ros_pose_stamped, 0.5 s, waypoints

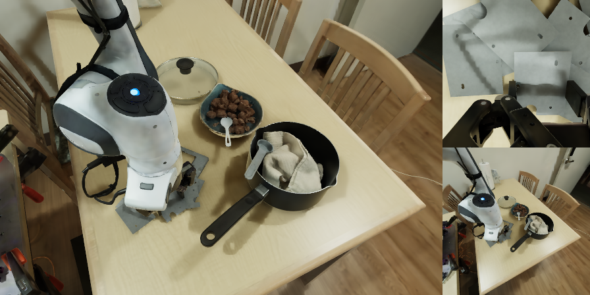R 398 -92 15, 2 7 -100, 96 29 4, 58. Camera 372 -392 586, 27 55 -79, 92 -40 4
pose: {position: {x: 0.3985, y: -0.0919, z: 0.0148}, orientation: {x: -0.596, y: -0.803, z: -0.034, w: 0.011}}
gripper: {position: 0.0576}

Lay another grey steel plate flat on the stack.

pose: {position: {x: 0.3933, y: -0.0601, z: 0.0642}, orientation: {x: -0.529, y: -0.848, z: -0.027, w: 0.008}}
gripper: {position: 0.0451}
